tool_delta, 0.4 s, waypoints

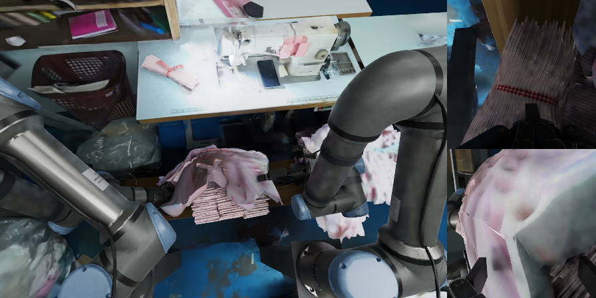R 158 771 194, -88 46 -8, 46 89 3, 88. L -135 881 152, 71 70 13, -6 -11 99, 0. Camera 792, 3 92 38, 100 -3 0

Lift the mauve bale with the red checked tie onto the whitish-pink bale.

R498500471498499500500 L516484503509497485501
